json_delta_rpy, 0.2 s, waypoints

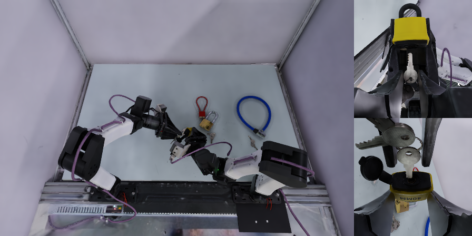R 234 -27 121, 87 47 -16, 36 -37 85, 43. L 213 30 153, -4 -92 -39, 34 -38 86, 19. Camera -186 26 966, 51 1 -86, 1 -100 0

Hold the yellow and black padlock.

{"right": {"grip": 0.00}, "left": {"position": {"x": 6.0, "y": -4.0, "z": -1.7}, "rotation": {"roll": 0.6, "pitch": -1.0, "yaw": 0.1}, "grip": 0.00}}
